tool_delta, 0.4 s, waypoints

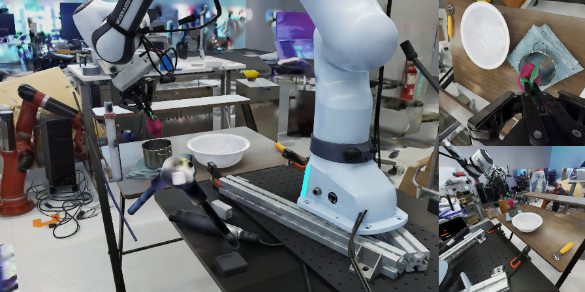R -212 294 1132, 35 87 34, -69 49 -53, 8. Camera 493, 0 33 94, 100 0 0

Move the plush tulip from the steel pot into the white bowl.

R528410540451499510492
